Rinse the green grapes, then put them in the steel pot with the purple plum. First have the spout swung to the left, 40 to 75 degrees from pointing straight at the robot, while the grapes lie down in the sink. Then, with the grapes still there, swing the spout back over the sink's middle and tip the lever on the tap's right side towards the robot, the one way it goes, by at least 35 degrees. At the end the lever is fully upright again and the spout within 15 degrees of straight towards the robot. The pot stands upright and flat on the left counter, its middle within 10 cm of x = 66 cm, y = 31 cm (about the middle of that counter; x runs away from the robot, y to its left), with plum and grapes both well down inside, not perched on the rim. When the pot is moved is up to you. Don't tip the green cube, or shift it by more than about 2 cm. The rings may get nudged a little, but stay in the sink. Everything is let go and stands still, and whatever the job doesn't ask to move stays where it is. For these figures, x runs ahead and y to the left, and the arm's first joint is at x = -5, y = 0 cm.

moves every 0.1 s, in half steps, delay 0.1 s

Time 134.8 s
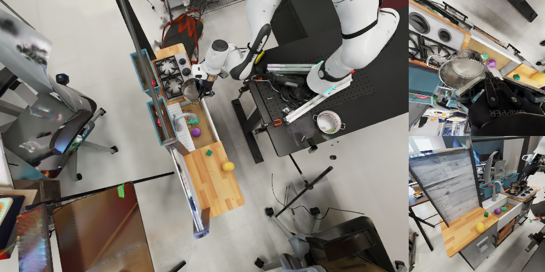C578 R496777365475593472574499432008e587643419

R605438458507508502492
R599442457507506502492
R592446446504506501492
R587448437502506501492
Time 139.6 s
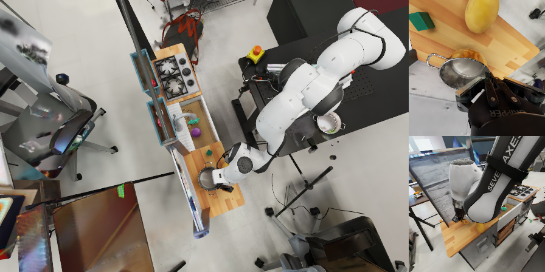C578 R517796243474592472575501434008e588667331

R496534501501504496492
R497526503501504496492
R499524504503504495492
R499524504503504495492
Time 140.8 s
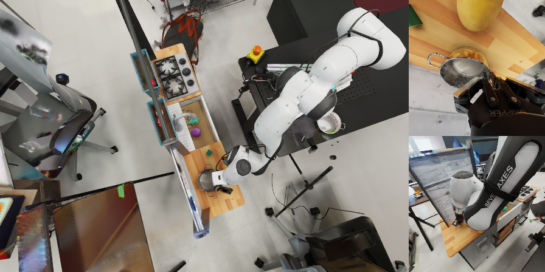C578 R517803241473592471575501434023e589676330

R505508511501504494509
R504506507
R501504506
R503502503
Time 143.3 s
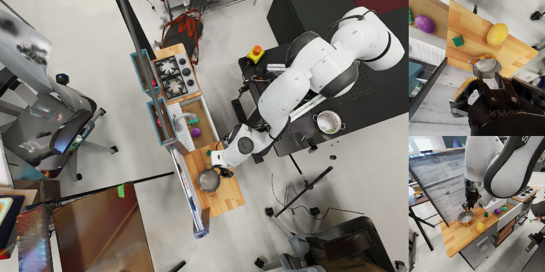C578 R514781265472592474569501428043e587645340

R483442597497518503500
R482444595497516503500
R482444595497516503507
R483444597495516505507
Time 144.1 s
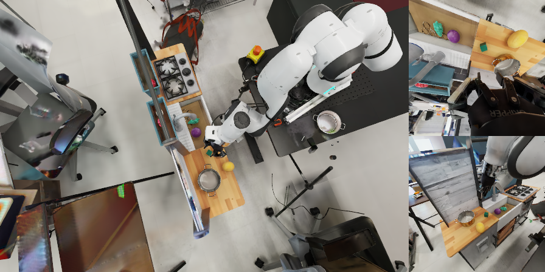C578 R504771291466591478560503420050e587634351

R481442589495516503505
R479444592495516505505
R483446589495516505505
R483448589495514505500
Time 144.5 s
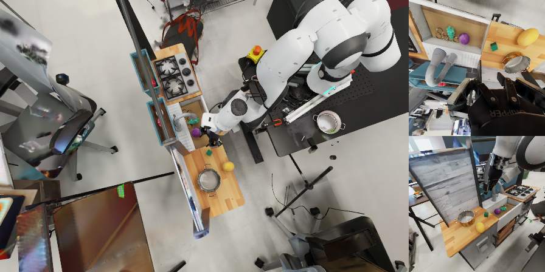C578 R499765303463591480554503416055e587630357

R481450589495514505500
R478452588495514505500
R476456588495514503500
R475460589497514503500
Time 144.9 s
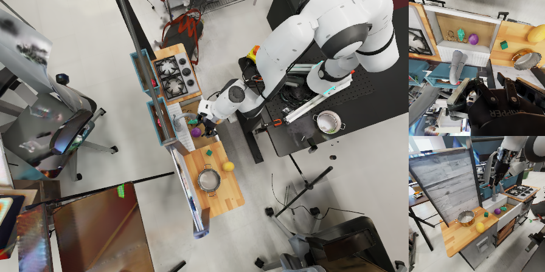C578 R493761316460590482547503412056e587626363

R476464584497512503500
R471474583497510503500
R468482580497510503500
R465486575497510503500e496498540
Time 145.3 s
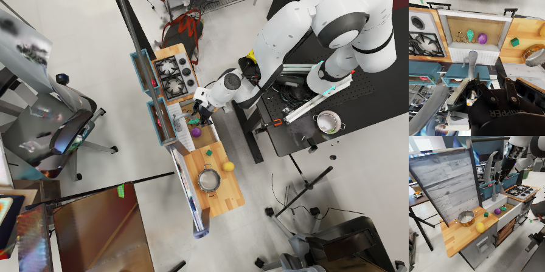C578 R488758330458589483541502409056e586625370

R462504553499508502500
R460520529497506503500
R463528507
R466536496
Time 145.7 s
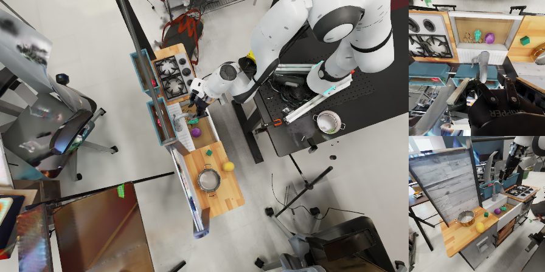C578 R484759339457589485538503408056e585627375

R468536494
R469530493
R474522494
R474516494
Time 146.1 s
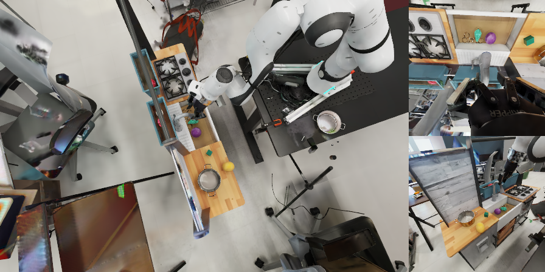C578 R481765339457589485538502407056e582631375

R476512494
R476512494
R476512494
R478512493
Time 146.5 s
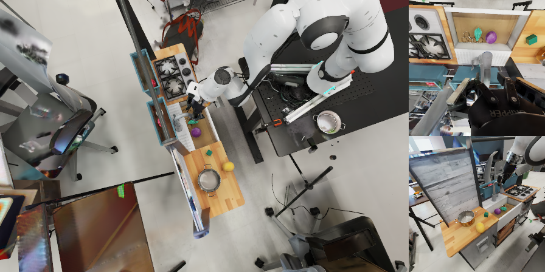C578 R479767338457589485538502407056e580634374

R482508494
R484504496
R486500495
R487496497
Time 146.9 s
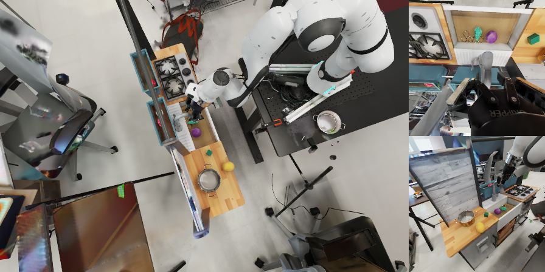C578 R478769338457589484538502407056e579636374

R489496497
R489496497
R491498496
R493500498
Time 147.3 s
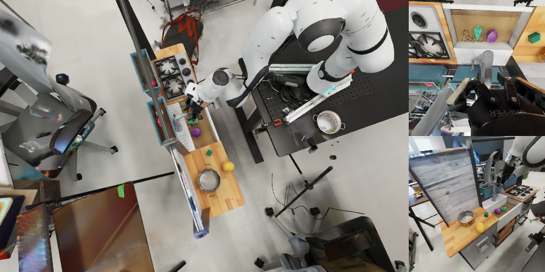C578 R478768338457589484537502407056e579636374

R497500497
hold
hold
hold
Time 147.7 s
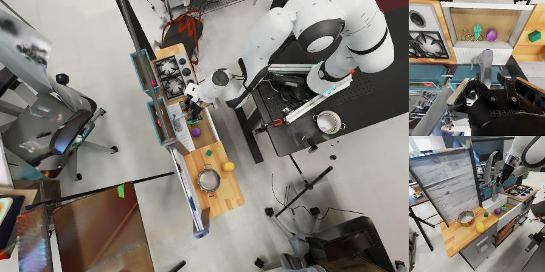C578 R477768337456589484537501407056e579637374

hold
hold
R500500502502500500475
R500502502502500500475
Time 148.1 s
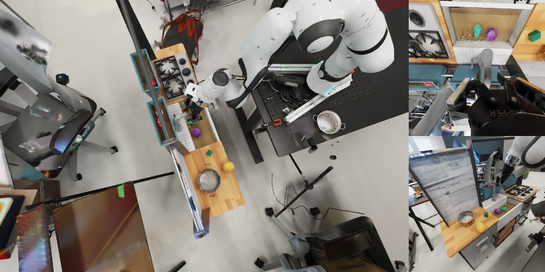C578 R477768337456588484537501407055e579637374

R502502493498510499478
R504500484491520496488
R505500472484532494500
R507500463480540493500
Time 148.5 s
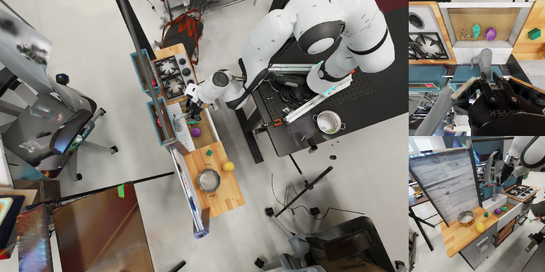C578 R477768336456588484533499405031e579637372

R506500459480544493500
R504500456478546493500
R499500455477546491500
R493500456477546491500
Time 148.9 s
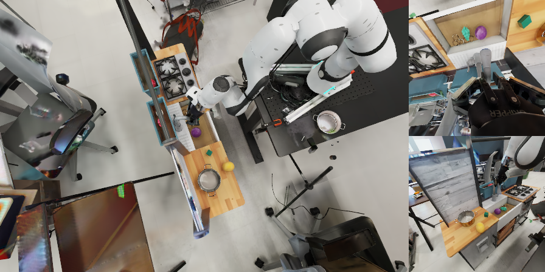C578 R477768330456588484513489401031e580637367

R489502464477546491500
R486502470480542493500
R486504475484536492500
R486504479486532493500
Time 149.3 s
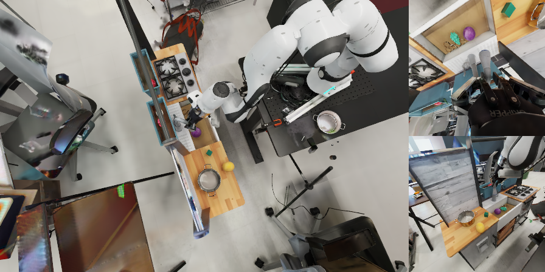C578 R476768324455588483492477403031e581638362

R487506483488528493500
R490506484489528490500
R490506486492524492500
R493506487492522492500
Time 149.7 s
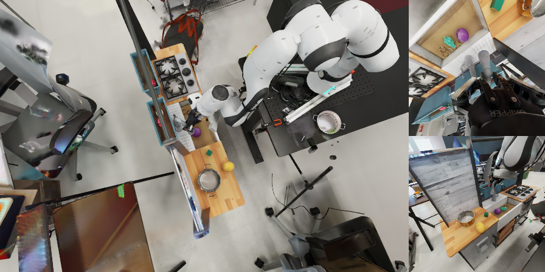C578 R474768321454587483480471406031e581639360

R495504489491522490500
R498506492494516491500
R499504496496512493500
R501504498498508492500
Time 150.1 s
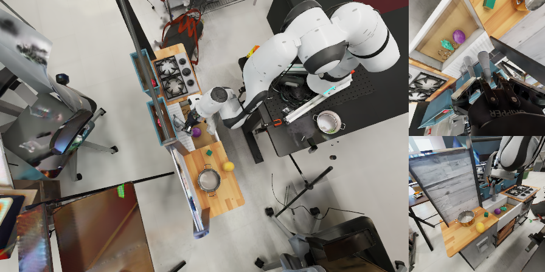C578 R473768320454587483473468409031e581640358

R502506500499508494500
R502506500499506494500
R502506500501506494500
R502504500501504494500
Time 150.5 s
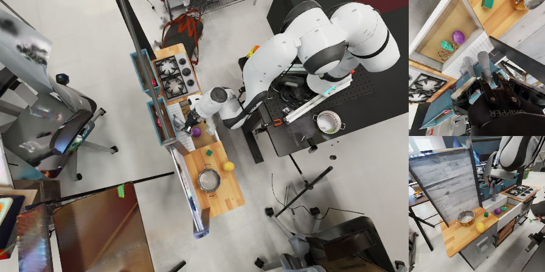C578 R473768320454587484471468410031e581640358

hold
hold
hold
hold
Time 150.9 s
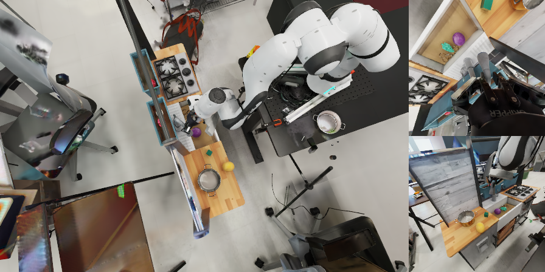C578 R473768319456588484469469410031e581640358

hold
R509500510505490503500
R517500518511480503500
R523500527516468506500
R528500536520458507500
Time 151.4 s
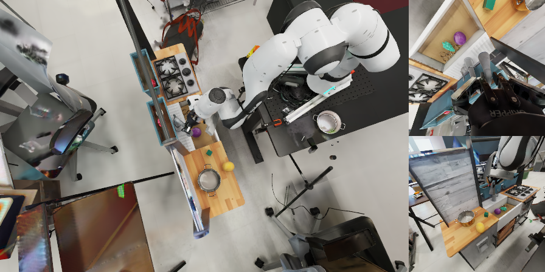C578 R474769320456589485473471408031e581640358

R527496543521452509500
R526490545521450509500
R524484548521450509500
R523480544521448509500
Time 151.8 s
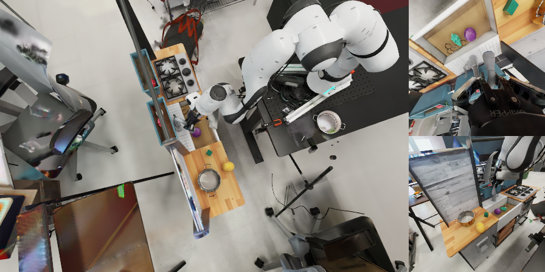C578 R475771326457589487493482402031e580640361

R522478540519450510500
R519476534517452510500
R518476524512460507500
R516478517510466508500
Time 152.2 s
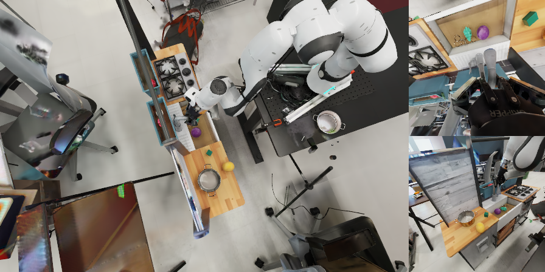C578 R475771333457589488515493401031e579640366

R515478513508468506500
R515478509508470506500
R515478509506472507500
R513478509505474505500
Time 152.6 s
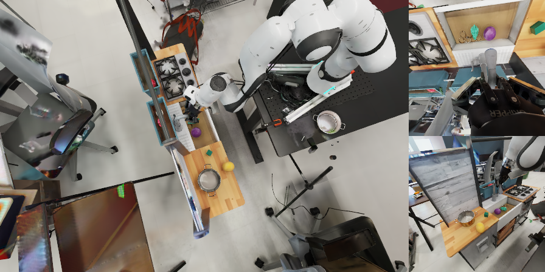C578 R475771336457589488527500404031e578639369

R513478509505474505500
R513478503503478505500
R514478499501484504500
R515478494499488502521
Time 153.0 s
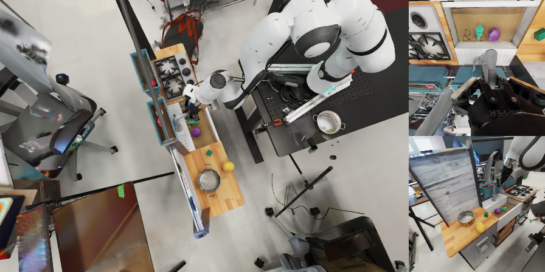C578 R475771339456589487534503406031e578639372

R514478490497490503521
R514478490497490503519
R515478492497492503509
R515480494499494502500
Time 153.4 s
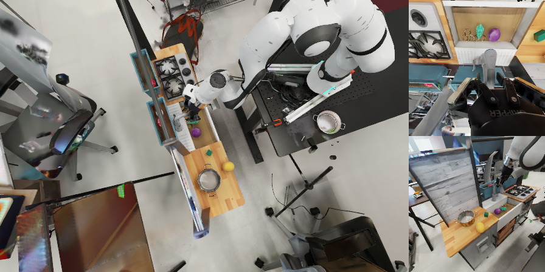C578 R475771338456589486537504407052e578639373

R514486497
R510490498
R506496499
hold
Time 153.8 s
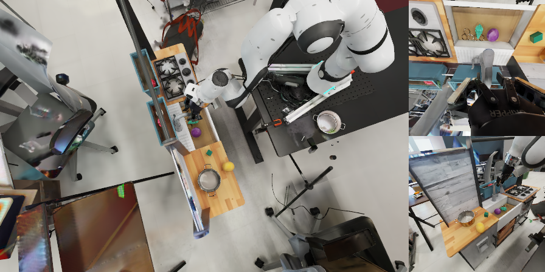C578 R477768338456589485539503408052e579637373

hold
R496504501
R494504501
R494502501
R494502501
R494502501
R494502501
R494502499
R494502499
R496502499
R496504499
R496504499
R496504499
R496504499
R498506500
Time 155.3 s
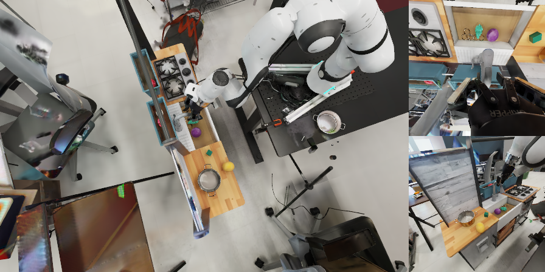C578 R477768338456588485539503408052e579636373

R498506500
R500504500
hold
hold
